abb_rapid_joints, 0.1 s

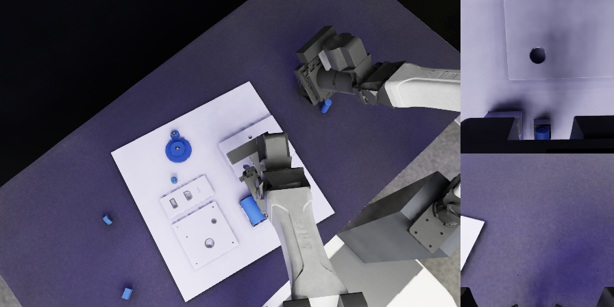R joints 2 103 55 2 0 0, 424 -237 28, 69 2 -72, 3 -100 0, 41. L joints -37 109 74 -42 -4 -23, 283 32 30, 22 -8 -97, -24 -97 2, 11. Camera 236 198 880, 22 -20 -95, -68 -73 0
T_ROB_R: MoveAbsJ [1.8,102.9,55.0,1.6,0.3,-0.1], vmax, fine, tool0;
T_ROB_R: g_MoveTo 40.7;
T_ROB_L: MoveAbsJ [-36.9,109.5,74.3,-42.1,-4.0,-22.7], vmax, fine, tool0;
T_ROB_L: g_MoveTo 11.3;

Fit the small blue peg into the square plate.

T_ROB_R: g_MoveTo 38.0;
T_ROB_L: MoveAbsJ [-37.6,109.5,73.2,-40.5,-5.7,-23.6], vmax, fine, tool0;
T_ROB_L: g_MoveTo 0.0;
